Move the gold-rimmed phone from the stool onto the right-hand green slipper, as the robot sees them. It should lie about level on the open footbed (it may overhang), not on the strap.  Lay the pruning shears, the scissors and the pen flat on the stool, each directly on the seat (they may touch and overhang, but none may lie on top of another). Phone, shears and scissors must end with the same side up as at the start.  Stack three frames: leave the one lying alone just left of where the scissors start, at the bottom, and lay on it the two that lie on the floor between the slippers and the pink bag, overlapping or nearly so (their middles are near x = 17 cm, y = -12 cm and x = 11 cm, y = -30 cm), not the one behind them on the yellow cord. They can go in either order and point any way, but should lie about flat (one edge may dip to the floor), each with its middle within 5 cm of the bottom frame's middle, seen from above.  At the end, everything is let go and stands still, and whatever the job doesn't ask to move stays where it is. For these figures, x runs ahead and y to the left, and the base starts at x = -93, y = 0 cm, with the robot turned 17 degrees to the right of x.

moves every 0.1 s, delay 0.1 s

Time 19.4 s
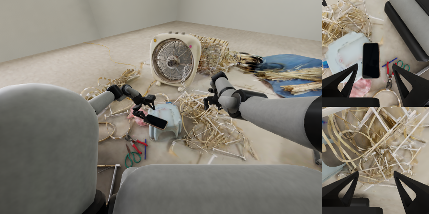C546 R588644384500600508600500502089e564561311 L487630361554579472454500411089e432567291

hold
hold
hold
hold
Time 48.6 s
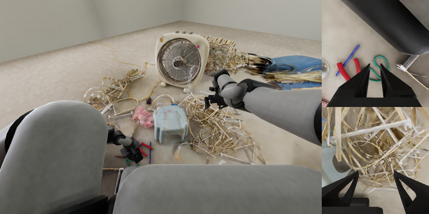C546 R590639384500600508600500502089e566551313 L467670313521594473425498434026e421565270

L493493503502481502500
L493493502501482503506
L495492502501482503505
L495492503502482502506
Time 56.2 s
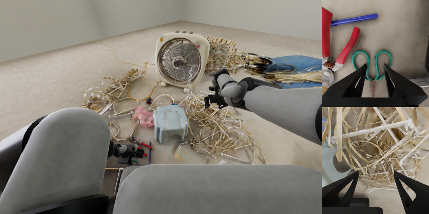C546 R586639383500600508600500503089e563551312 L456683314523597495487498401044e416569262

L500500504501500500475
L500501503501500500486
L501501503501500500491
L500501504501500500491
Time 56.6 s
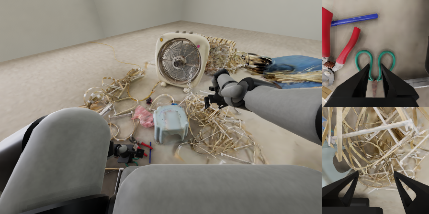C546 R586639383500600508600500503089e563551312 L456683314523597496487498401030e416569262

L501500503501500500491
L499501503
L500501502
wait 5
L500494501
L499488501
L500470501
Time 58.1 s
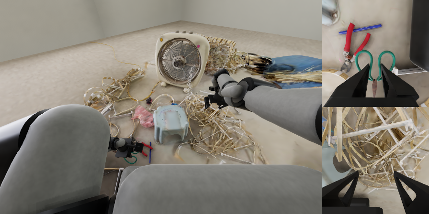C546 R586639383500600508600500503089e563551312 L456669318523597499487502401030e412559262

L500501494
L500501493
L500501493
L500501495
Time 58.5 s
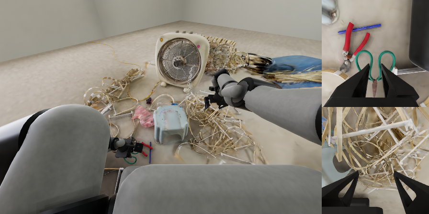C546 R586639383500600508600500503089e563551312 L456669317523597498487501401030e412559262

L499501497
hold
hold
hold
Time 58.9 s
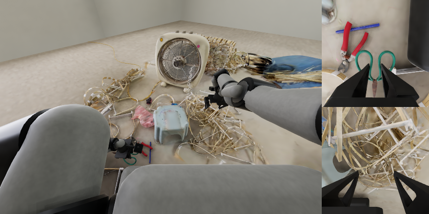C546 R586639383500600508600500503089e563551312 L456670316523597497488500401030e412558262

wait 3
L512483511
L523466522500498499490
L530455534502498499490
L526455536502498500490
L529455534502498499490
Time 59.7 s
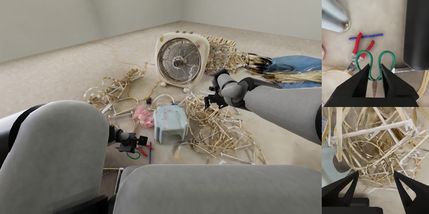C546 R586639383500600508600500503089e563551312 L463658322522597495491497400030e413555265

L531454534502498499490
L532456535502498499490
L534458536503498499490
L533470534503499499490
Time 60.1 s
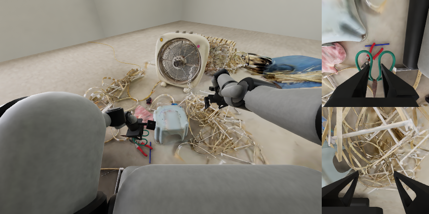C546 R586639383500600508600500503089e563551312 L474642333522597496495497400030e415554271

L532481532502499499490
L529488531502498500490
L516493521
L518495522502499499490
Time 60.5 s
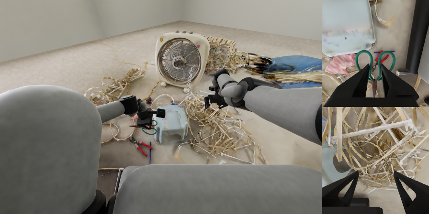C546 R586639383500600508600500503089e563551312 L486634344523597498497499400030e421558280

L521500525500498500490
L528498531501498500490
L523495521
L521496520502499500490
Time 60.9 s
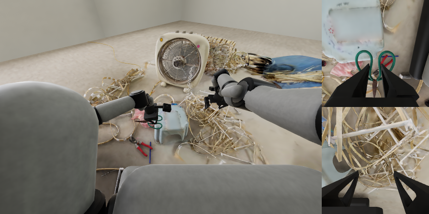C546 R586639383500600508600500503089e563551312 L494633352524597499499499400030e429562287

L520500525501497501490
L529497531
L524494520
L521495520501499500490
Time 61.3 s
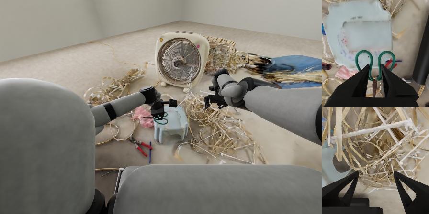C546 R586639383500600508600500503089e563551312 L502633360523597499502499400029e438565293

L521498525501497500490
L528497530501497500490
L523494521
L522494522502499499490
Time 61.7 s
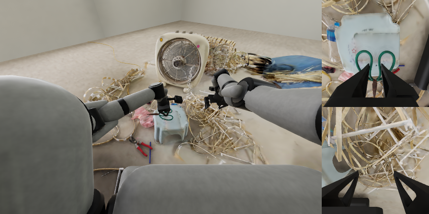C546 R586639383500600508600500503089e563551312 L509634367523597499505498400029e448566299

L522497526502498500490
L528496530502498500490
L525493519
L523498518501500499490
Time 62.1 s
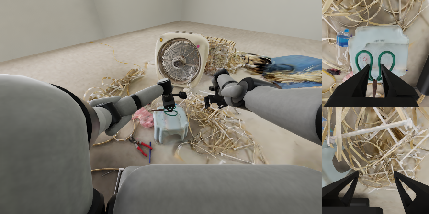C546 R586639383500600508600500503089e563551312 L517634376522598501508499400029e459565304

L519507520
L519508519501498500490
L519501512
L511504507
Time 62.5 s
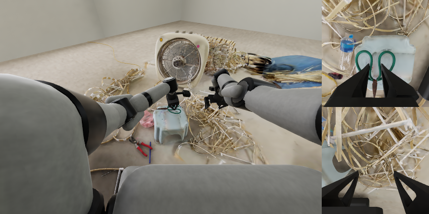C546 R586639383500600508600500503089e563551312 L523636382522597500510498401029e469564307

L502510505
L499513504
L501511502
L503507502
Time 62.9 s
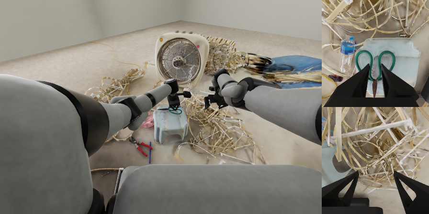C546 R586639383500600508600500503089e563551312 L524640383522597501510499401029e473565307

L503505503
L502505503
L502507502
L502508502
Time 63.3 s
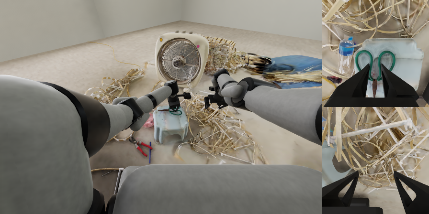C546 R586639383500600508600500503089e563551312 L524642383522597501510499400029e474565307

L501505503
L502501503
L502499503
L502499503
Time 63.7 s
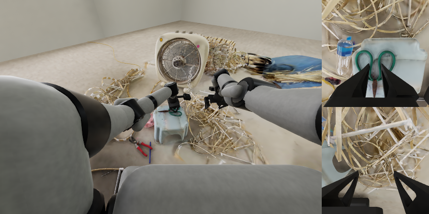C546 R586639383500600508600500503089e563551312 L524644383523597501510499401029e475566307

L501499503
L501499503
L501500502
hold
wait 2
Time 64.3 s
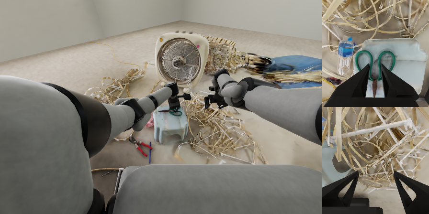C546 R586639383500600508600500503089e563551312 L525644383523597502510499400029e476566307

L500500500500500500515
L500500500500500500515
L500500500500500500511
hold
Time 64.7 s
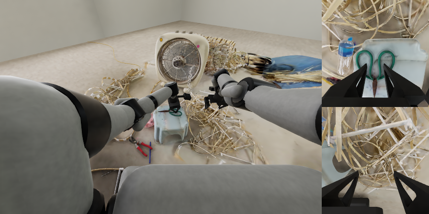C546 R586639383500600508600500503089e563551312 L525644383523597502510500400042e475566307

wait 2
L499484499
L497468499
L483472495500501501500
L467488490
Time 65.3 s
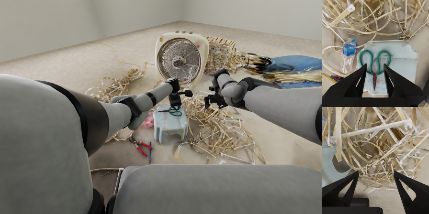C546 R586639383500600508600500503089e563551312 L526635383524597503509501400043e471564307

L460503485498500503500
L459508485498500503500
L464508483
L465509481498502501500
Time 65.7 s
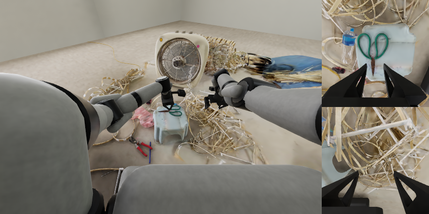C546 R586639383500600508600500503089e563551312 L512633379521598503507501400043e458563304

L473509487
L474509488
L474507485499502501500
L466508483
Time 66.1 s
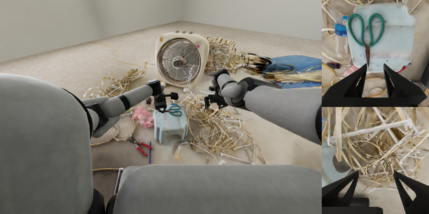C546 R586639383500600508600500503089e563551312 L502635375520598502506500400043e448563300

L472509488
L474509488499501501500
L474508485500502501500
L466509483
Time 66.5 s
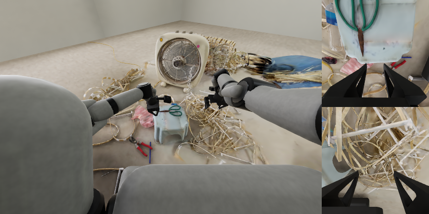C546 R586639383500600508600500503089e563551312 L491637370519598501504501400043e439562296

L473510487
L477511487498501501500
L476512487499503501500
L468515484
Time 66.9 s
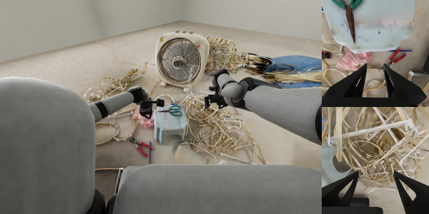C546 R586639383500600508600500503089e563551312 L481640366517599501503500400043e433561291

L474513487
L478513487499500501500
L477513487500502500500
L470517484499502501500
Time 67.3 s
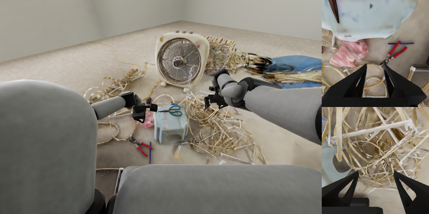C546 R586639383500600508600500503089e563551312 L471644362515599500501500400043e428560287

L475513488
L478512489
L474514488500501500500
L464519483499501502500
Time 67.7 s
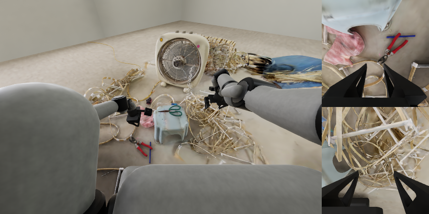C546 R586639383500600508600500503089e563551312 L463648358515599500498500400043e424560283

L473515487
L475513489
L473514488
L466517484499500502500
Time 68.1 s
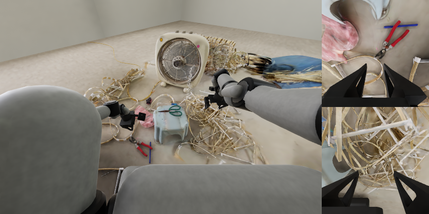C546 R586639383500600508600500503089e563551312 L453653354514599500497500400043e421559279

L472515486
L481510490
L482509493500501501500
L481510491
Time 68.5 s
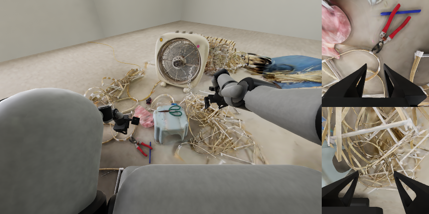C546 R586639383500600508600500503089e563551312 L445657350513599499496500400043e419558277

L481509491
L486507493
L489506495
L489506495
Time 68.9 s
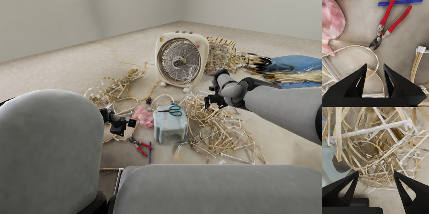C546 R586639383500600508600500503089e563551312 L440660348512599499496500400043e418558275

L489506495
L489505495
L489505494500500501500
L492504496
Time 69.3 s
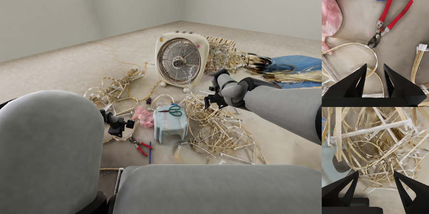C546 R586639383500600508600500503089e563551312 L437661347512599499496500400043e418559275

L494504497
L496503498
L496503498
L497502498
L497502497
L498502498
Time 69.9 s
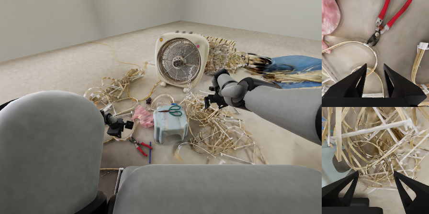C546 R586639383500600508600500503089e563551312 L436662346512599499496500400043e418559274

L498502499
hold
hold
hold
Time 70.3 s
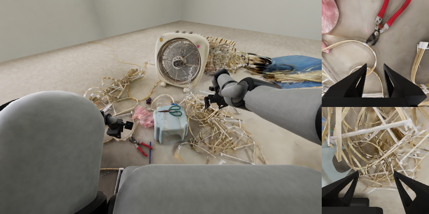C546 R586639383500600508600500503089e563551312 L435662346511599499496499400043e418559274

hold
L499515500
L497530499500499500500
L500538497499498500500
L507536497
L508531501
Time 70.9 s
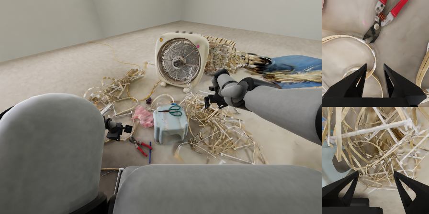C546 R586639383500600508600500503089e563551312 L432672345509600499498499400043e421565276

L506522501
L505515501
L504507501
L503502502
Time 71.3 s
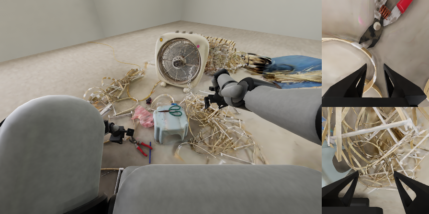C546 R586639383500600508600500503089e563551312 L433680346510599499497499400043e425572277

L503501501500500499460
L503501501500500499460
L502500501500500500472
L502501500500500500492
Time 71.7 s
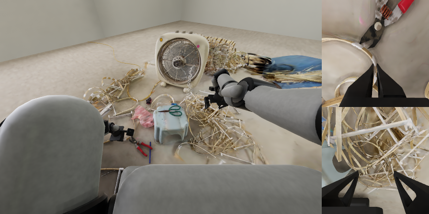C546 R586639383500600508600500503089e563551312 L433680346510599499498499400004e425572277

L503500501
L502500501
L502501500
L502486500
L501470501
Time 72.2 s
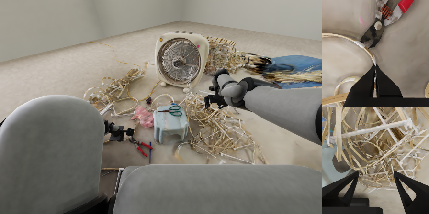C546 R586639383500600508600500503089e563551312 L434680346511599499498499400001e425571277

L497460502
L488459503
L490475501
L495492498
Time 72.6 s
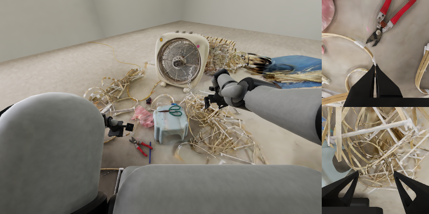C546 R586639383500600508600500503089e563551312 L435667347511599500497501400001e419563275

L497501496
L500501497
L500501497
L499501497
L500501498
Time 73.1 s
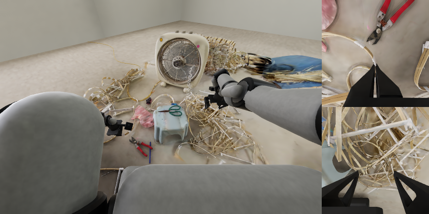C546 R586639383500600508600500503089e563551312 L434665347511599500497500400001e419561275

hold
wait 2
L492488485500505500499
L485476470500511500499
L475482466501513501499
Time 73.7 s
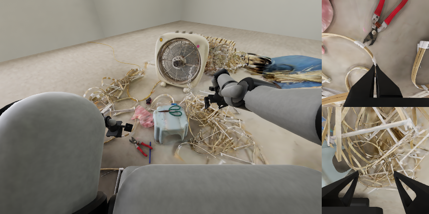C546 R586639383500600508600500503089e563551312 L434663342512599498492499400001e417558273

L471492471502511502499
L479500470501512501499
L491502480500508500499
L489501481500508500499
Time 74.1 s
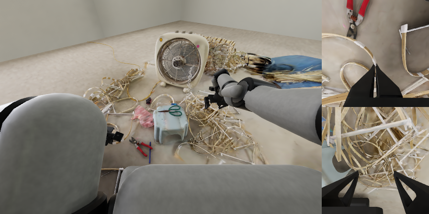C546 R586639383500600508600500503089e563551312 L425660329510599496477499403001e412548266

L487500477501511500499
L480501469501512501499
L485503478500507501499
L489501480500508500499
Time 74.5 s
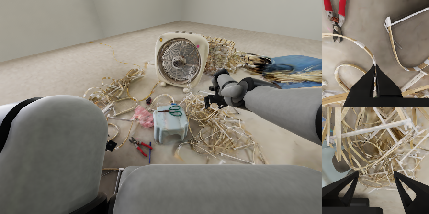C546 R586639383500600508600500503089e563551312 L420660319509599495464498407001e410544263

L488501476501512499499
L481501468501513500499
L485502477500507501499
L487501479500507500499
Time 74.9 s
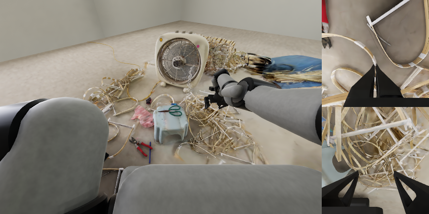C546 R586639383500600508600500503089e563551312 L415661309509599494451499413001e409541260

L486501476501511500499
L481502468500512500499
L487501478499507500499
L488501479500507500499
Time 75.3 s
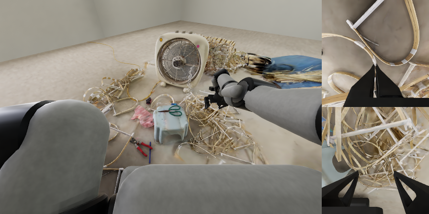C546 R586639383500600508600500503089e563551312 L410661299509599493440500420001e409538258

L484501474501511500499
L480502464500513501499
L488502477499507500499
L488501479499507500499
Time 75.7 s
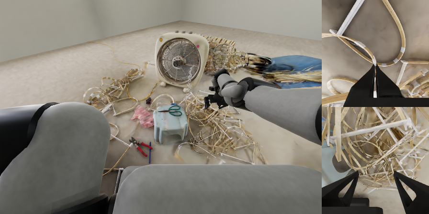C546 R586639383500600508600500503089e563551312 L405662289507599492429500429001e408536256

L485501475500510500499
L480502466500512500499
L486501475499507500499
L485501477499507501499
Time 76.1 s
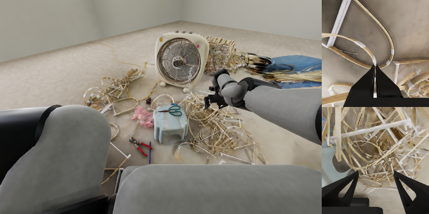C546 R586639383500600508600500503089e563551312 L401662279507599491420500440001e408534255

L484501475501511500499
L479501467500513501499
L485501476499507501499
L488507482499505500498
